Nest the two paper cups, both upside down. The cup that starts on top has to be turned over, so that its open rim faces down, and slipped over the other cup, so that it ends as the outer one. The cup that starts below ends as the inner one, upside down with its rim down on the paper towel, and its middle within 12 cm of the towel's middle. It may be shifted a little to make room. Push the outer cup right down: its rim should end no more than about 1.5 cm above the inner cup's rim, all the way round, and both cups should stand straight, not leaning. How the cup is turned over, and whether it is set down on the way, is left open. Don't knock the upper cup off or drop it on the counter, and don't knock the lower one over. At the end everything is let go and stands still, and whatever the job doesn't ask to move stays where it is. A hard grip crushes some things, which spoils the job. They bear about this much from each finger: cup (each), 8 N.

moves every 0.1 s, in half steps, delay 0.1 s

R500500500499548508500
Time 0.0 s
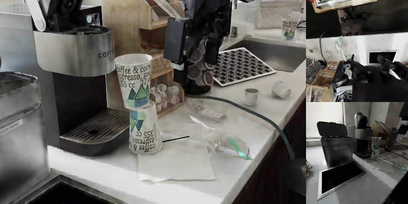C523 R515553391497599516437510423089e634470357

R500500500496594516500
R500500500495632522500
R500498500496648526500
R473500513512608524500
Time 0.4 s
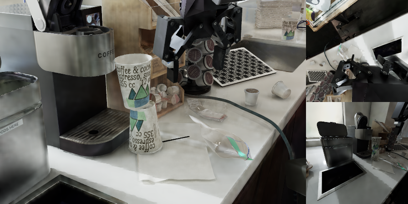C523 R515554391497599516409504458089e633471356

R448504526526562520500
R447504528528528512500
R435510536536514508500
R422512546541506506500
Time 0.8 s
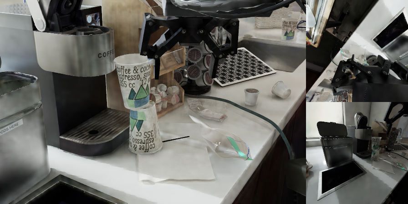C523 R510556394495596527400498490089e629471352

R435508536531504504500
R433512537533502505500
R428510542536502506500
R424512548544502508500
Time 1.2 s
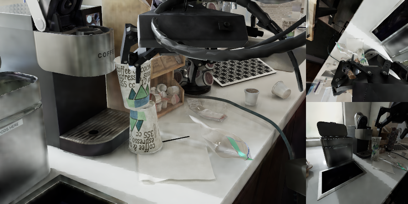C523 R502558399493589546400497491089e622471353

R422516548546500508500
R424516546546500508500
R429516546546500508500
R440516546544500508500
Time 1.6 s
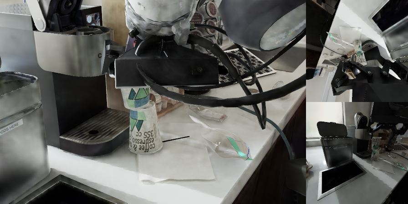C523 R493561406490573568401497488089e612470358

R444516546544500510500
R451516545544500510500
R456518544544500510500
R465522542544502510500
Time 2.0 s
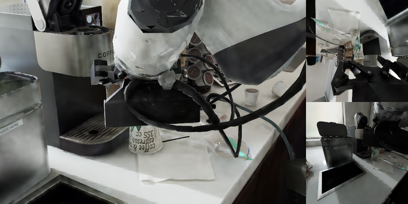C523 R488563414487551585401498486089e601472372

R471526538544500510500
R480528537544500510500
R488528538546500508500
R501526539547500507500
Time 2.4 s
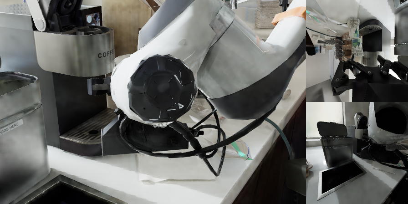C523 R486566421485525596401498485089e588478386

R510526539549498507500
R518522536549498507500
R521518533544498508500
R520514526538498507500
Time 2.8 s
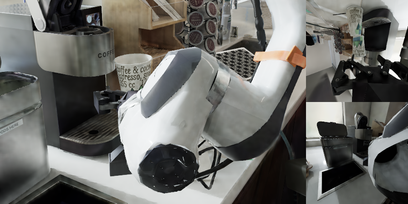C523 R488570427484504599401499484089e579484391

R518508520531498504500
R515502515526498504500
R514498512522498505500
R512496512520498504500
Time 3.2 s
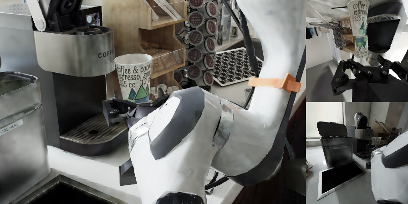C523 R491573430484489598401500484089e573489394

R513498510520498504500
R513498510520496504500
R510500508516496502500
R507498505512498503500e488516514
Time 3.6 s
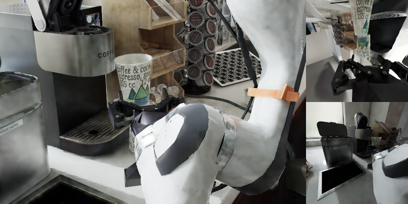C523 R493573432484481597401500483089e571492394

R503494503507498503500e493512512
R499494502506498502500
R499494502
R501494503
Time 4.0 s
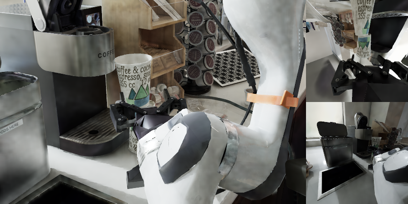C523 R493574432483478596402501483089e569493395

R501494503
R501496503
hold
hold
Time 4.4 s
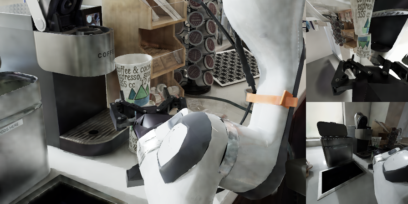C523 R493573432483477596402500482089e569493396

hold
hold
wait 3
R494502524
R489502547
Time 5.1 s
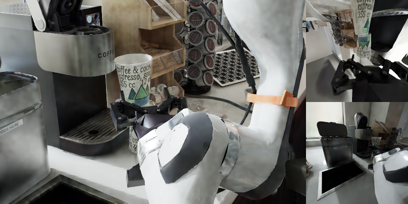C523 R493573432482477596402500482089e569493396

R482506570
R478510584
R479510565
R477508560
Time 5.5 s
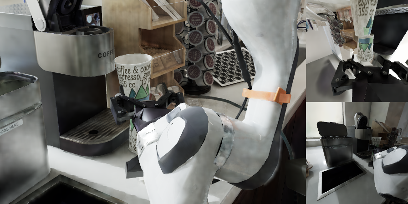C523 R493573441482475595402499482089e571494399

R475506550
R475506550
R476504548e503508523
R478504543e503510523
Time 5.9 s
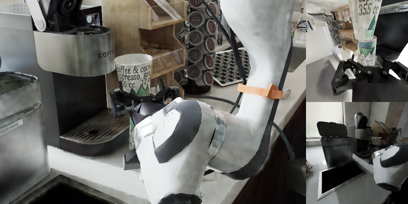C523 R491573448483475595402498482089e572494402

R480506537498502495500
R481508531496502494500
R478508526496502494500
R477506523496502494500
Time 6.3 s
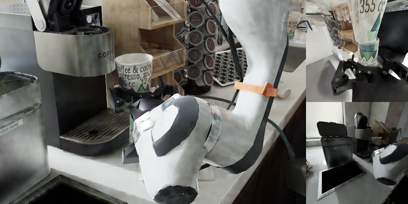C523 R491573453483475595402497482089e572495405

R479504524497502492500
R480504522497502492500
R482504518497502492500
R481504514497500492500e500506511
